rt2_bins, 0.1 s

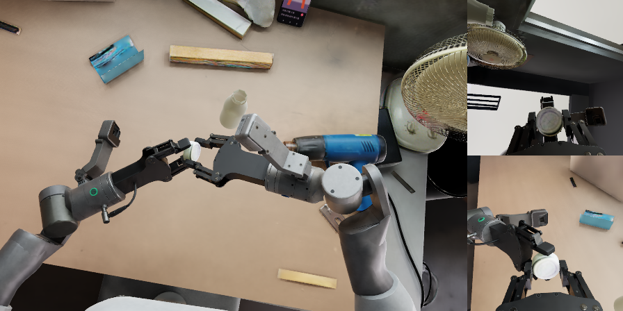R 341 19 450, 17 88 -44, 97 -22 -7, 36. L 345 37 442, 56 -79 26, 16 41 90, 36. Camera 154 29 1127, 28 -10 -95, 17 -97 15

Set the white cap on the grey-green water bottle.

0 128 128 128 128 128 128 255 128 128 128 128 128 128 2
